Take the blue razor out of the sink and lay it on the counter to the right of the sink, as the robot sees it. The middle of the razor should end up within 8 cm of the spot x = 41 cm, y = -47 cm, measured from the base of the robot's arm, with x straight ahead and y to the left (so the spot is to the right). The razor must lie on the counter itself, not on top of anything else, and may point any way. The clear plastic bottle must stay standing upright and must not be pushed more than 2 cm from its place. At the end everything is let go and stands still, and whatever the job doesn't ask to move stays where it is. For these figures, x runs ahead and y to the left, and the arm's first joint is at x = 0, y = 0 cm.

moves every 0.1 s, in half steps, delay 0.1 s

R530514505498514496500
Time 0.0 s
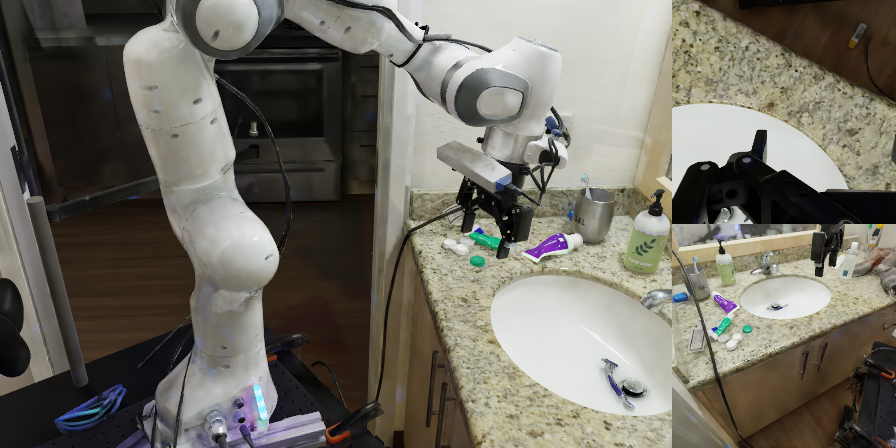C529 R562640475487599497452496588088e464531443

R559528510499528494500
R590548515499552489500
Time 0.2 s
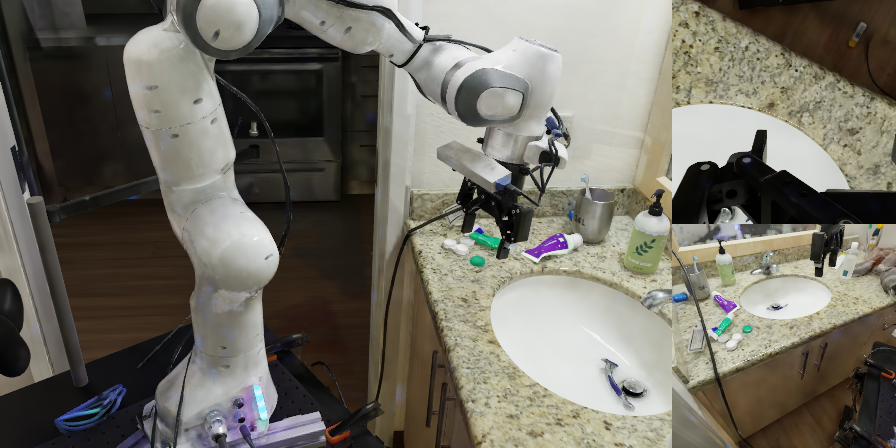C529 R563640476487599497454496589088e465532444

R613562519497568486500
R617570519497578486491
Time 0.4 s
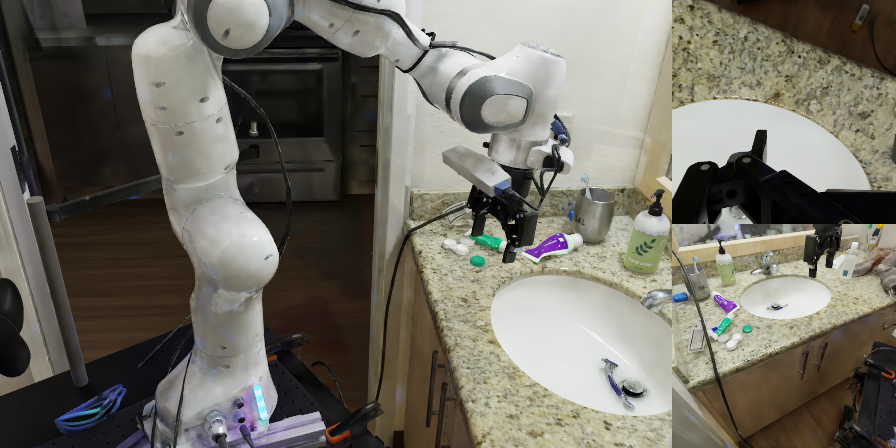C529 R568644476490600498465498594088e468532446

R614570521496582484491
R606568518498582483484
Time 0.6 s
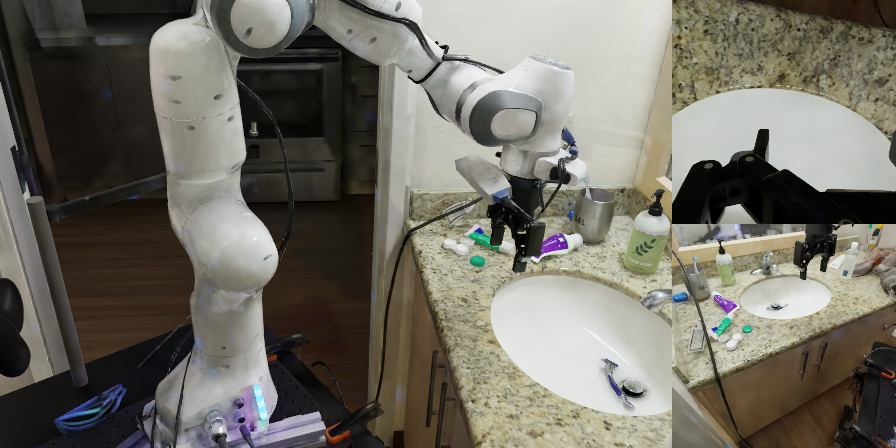C529 R575649478494600499484500599082e474533449

R598564517498584483491
R593562516498584483484
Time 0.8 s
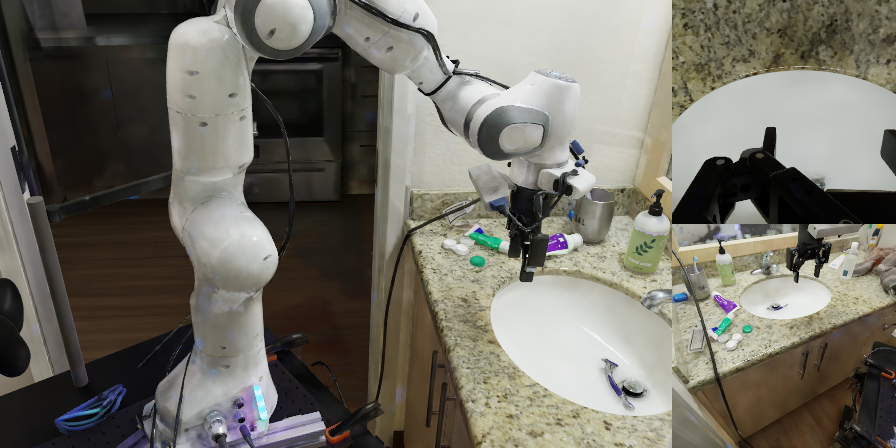C529 R582654479498600498505502600073e480535452

R590560515498584483491
R590560513497584481485
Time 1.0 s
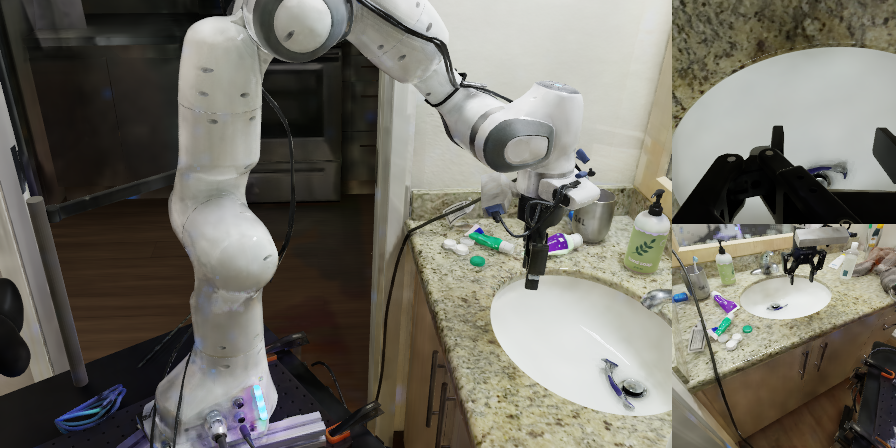C529 R588659480502600498526502597063e485537455

R587562512497584481492
R586566510495584480485
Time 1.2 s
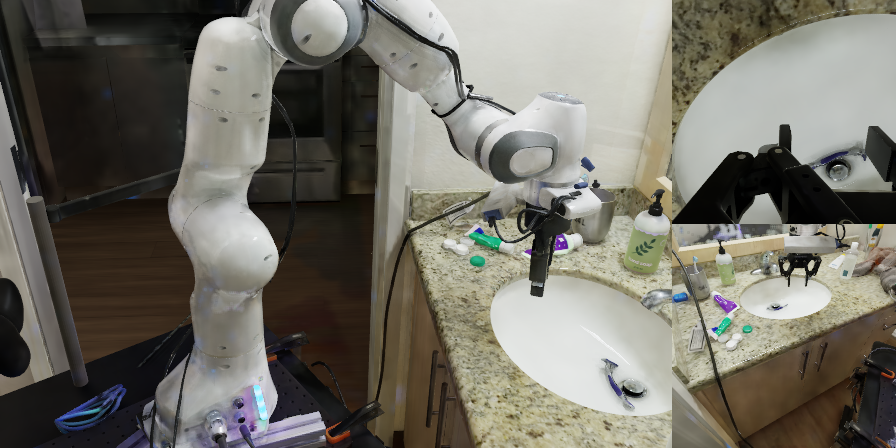C529 R593664481505600497546500589055e490539457

R585568508493582481491
R589570507493582481484
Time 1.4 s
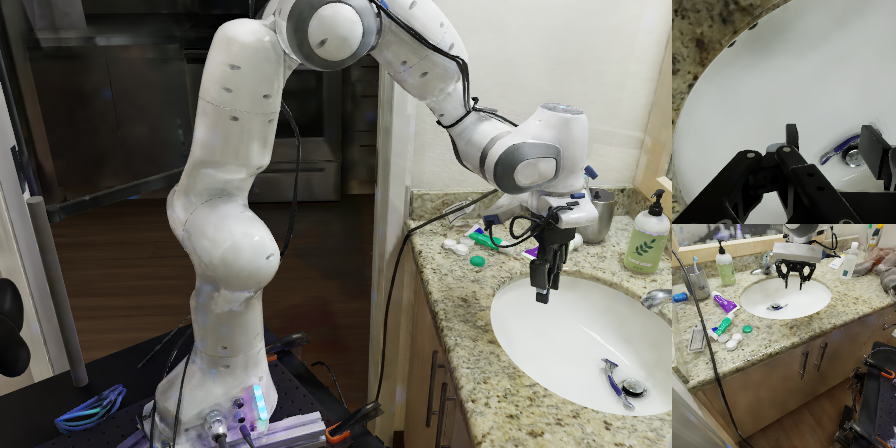C529 R598669481508600495564499577046e494542461

R590574506492582479490
R597580505492582479488
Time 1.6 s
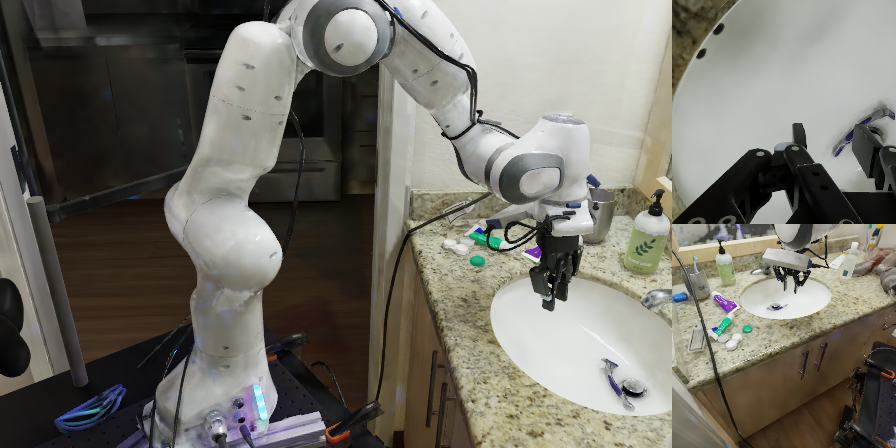C529 R601672482510599493575497566040e498544463

R598586504490580480495
R605598503490578480500
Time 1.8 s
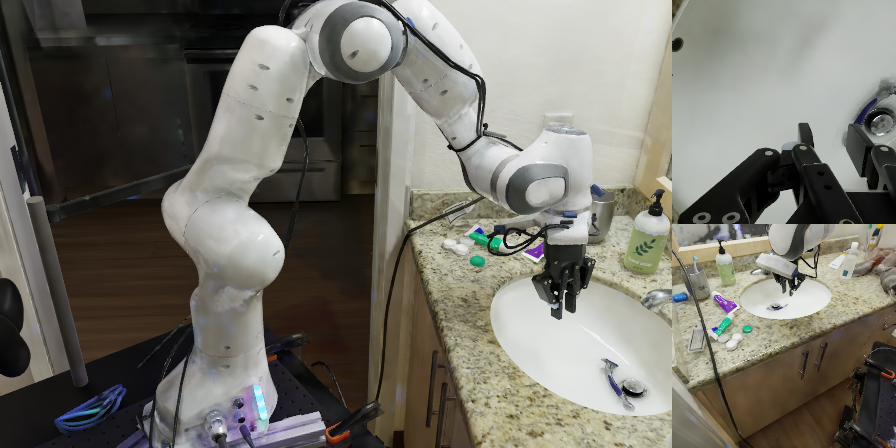C529 R608680482512599488590494544029e504550469

R612608504492576479500
R609608503494554483500
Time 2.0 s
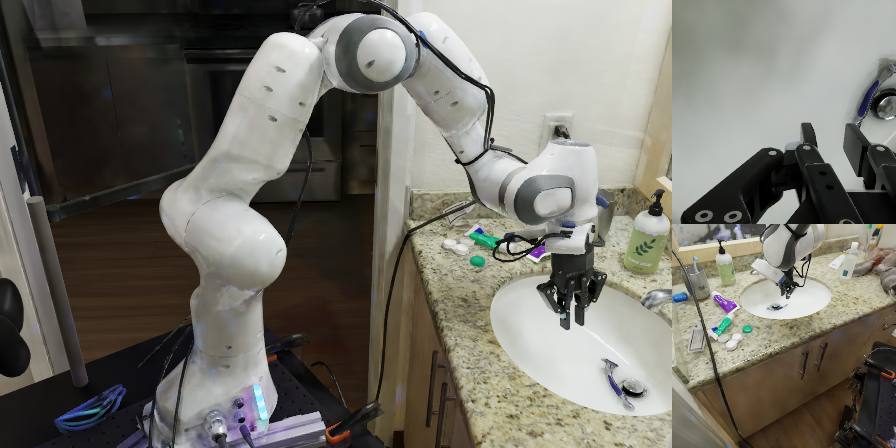C529 R613686481513598484596492525027e509557474

R604602501496532488500
R588582500498516492500
